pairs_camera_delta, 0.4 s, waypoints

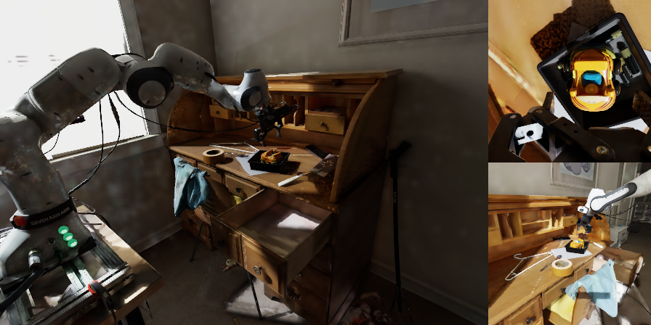R 132 -100 1131, 28 75 59, -79 53 -30, 85. Camera 666, -7 -92 -38

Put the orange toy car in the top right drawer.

position x=+9 y=+72 z=+51 rotation rx=-5.0 ry=-1.3 rz=-1.5 grip=-1
